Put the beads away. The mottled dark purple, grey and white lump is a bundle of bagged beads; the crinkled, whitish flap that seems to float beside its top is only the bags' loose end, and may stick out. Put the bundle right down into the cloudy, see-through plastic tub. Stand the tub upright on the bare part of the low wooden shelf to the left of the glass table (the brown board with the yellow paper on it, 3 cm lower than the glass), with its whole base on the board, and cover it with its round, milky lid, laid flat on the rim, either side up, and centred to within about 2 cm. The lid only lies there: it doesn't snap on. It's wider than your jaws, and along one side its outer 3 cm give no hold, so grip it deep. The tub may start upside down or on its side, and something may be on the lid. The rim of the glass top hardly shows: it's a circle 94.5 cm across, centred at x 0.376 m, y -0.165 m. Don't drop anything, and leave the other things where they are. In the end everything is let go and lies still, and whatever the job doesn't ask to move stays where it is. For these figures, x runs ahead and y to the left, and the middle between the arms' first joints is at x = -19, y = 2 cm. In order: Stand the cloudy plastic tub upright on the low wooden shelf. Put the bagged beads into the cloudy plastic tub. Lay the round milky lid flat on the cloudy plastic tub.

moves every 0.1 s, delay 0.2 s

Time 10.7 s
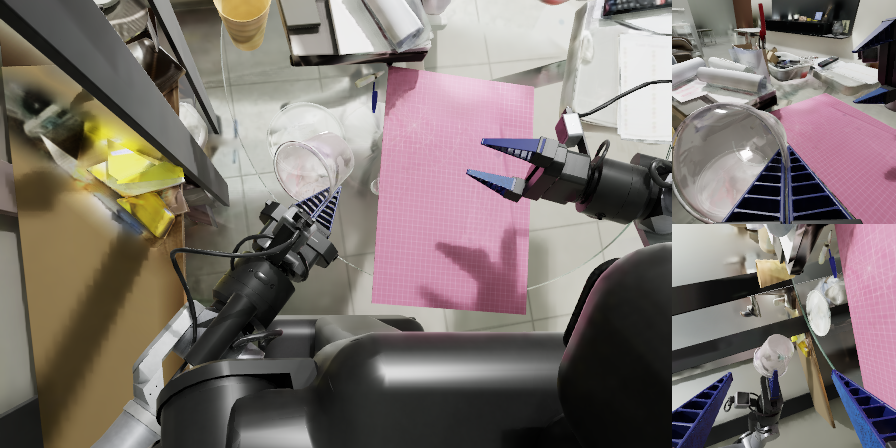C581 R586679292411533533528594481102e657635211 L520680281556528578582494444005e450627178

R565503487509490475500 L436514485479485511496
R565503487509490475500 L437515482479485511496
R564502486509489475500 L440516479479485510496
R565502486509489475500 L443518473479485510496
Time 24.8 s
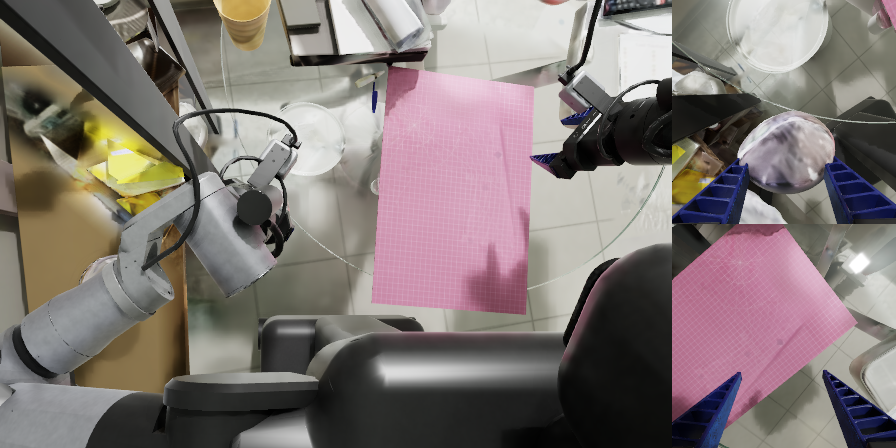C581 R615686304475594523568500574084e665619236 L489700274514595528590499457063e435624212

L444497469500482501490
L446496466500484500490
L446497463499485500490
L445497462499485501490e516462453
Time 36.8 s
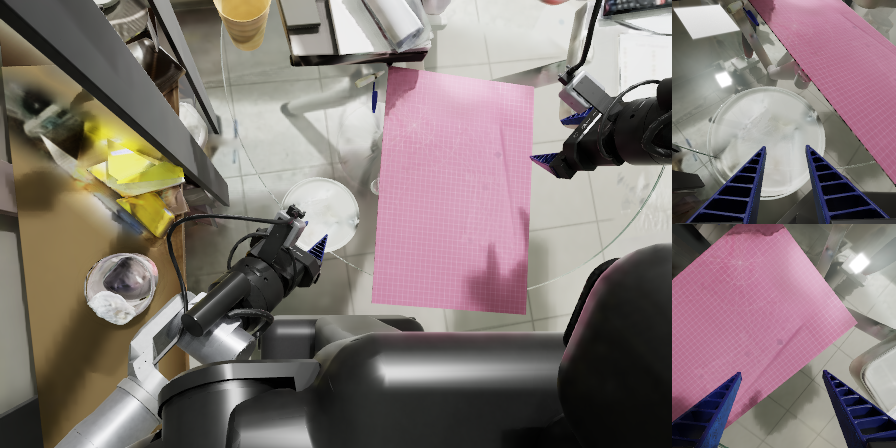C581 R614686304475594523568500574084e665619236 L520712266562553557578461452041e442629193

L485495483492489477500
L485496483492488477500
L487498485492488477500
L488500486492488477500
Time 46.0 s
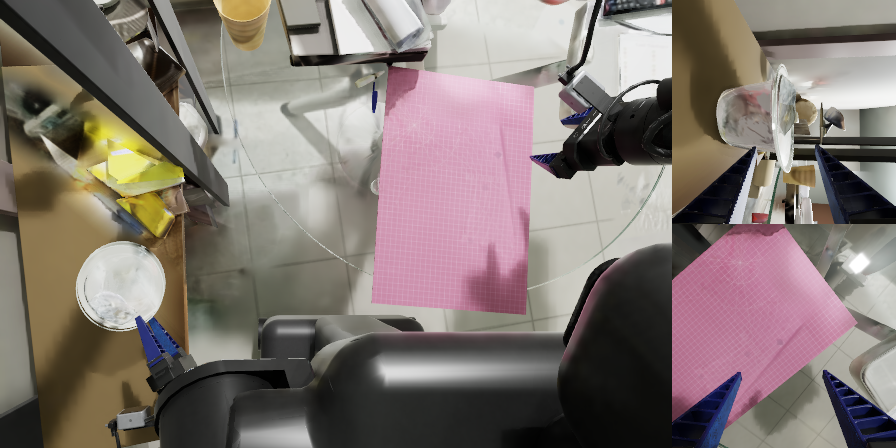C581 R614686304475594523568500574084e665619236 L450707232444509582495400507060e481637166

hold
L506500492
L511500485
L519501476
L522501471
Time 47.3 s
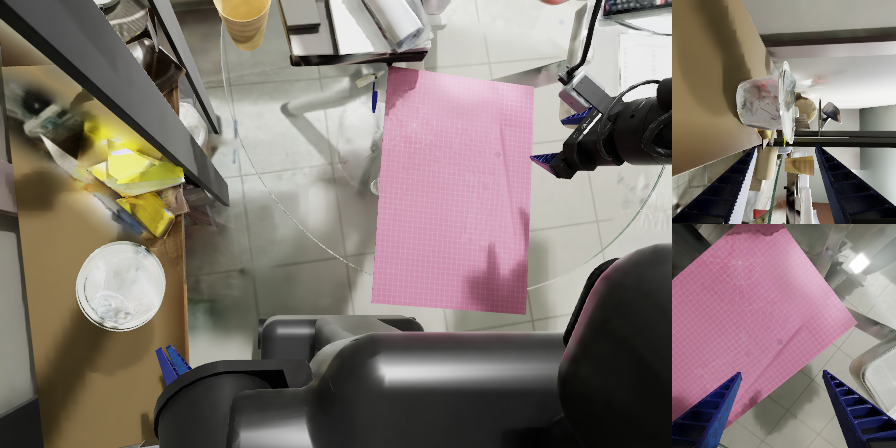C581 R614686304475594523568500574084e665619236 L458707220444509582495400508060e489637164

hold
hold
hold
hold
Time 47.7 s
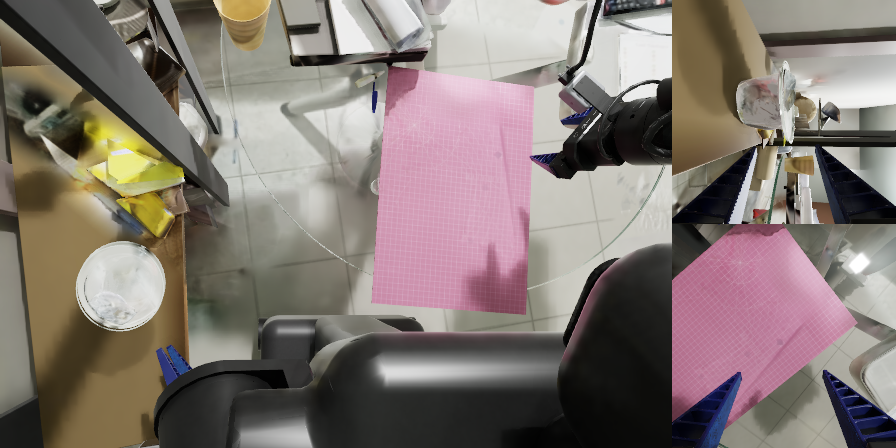C581 R614686304475594523568500574084e665619236 L458707220444509582495400508060e489637164

hold
hold
hold
hold
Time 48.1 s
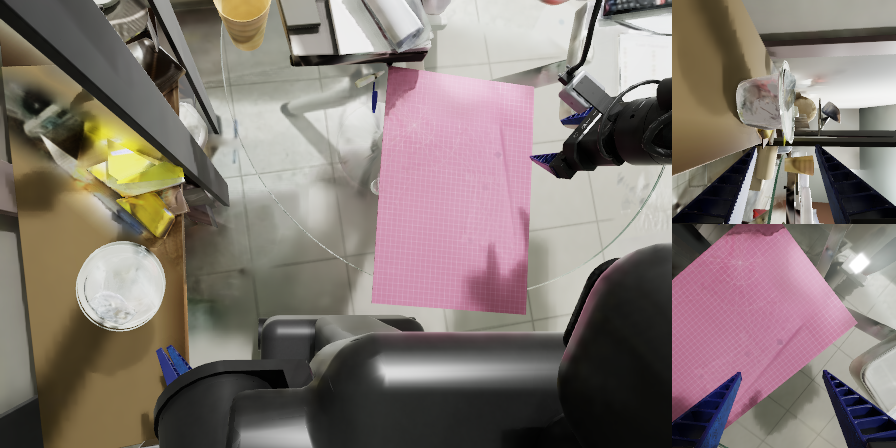C581 R614686304475594523568500574084e665619236 L458707220444509582495400507060e489637164

hold
hold
hold
hold
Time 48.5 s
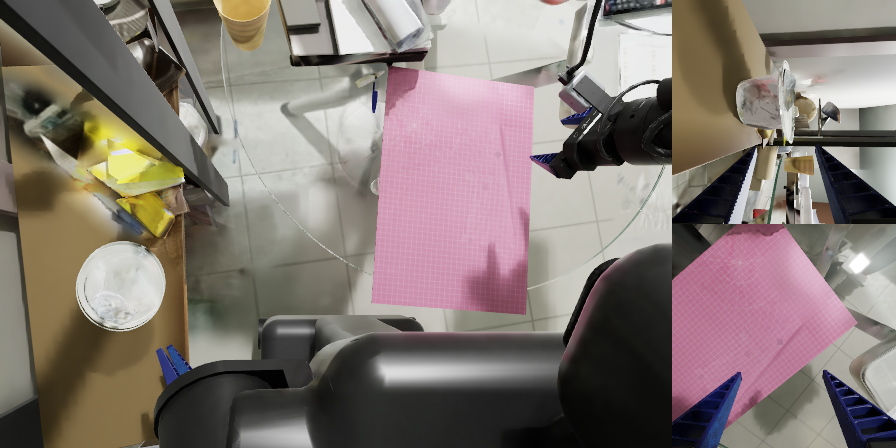C581 R614686304475594523568500574084e665619236 L459707220444509582495400507060e489637164

done
